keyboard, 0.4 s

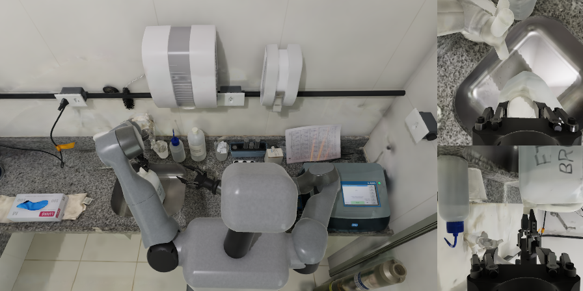R -198 1082 593, -90 0 44, -44 1 -90, 64. L -391 1131 641, -2 100 1, 70 2 -71, 41. Camera 1265, -2 83 56, 100 2 0

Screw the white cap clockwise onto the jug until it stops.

L> d10 s2 e5 x41
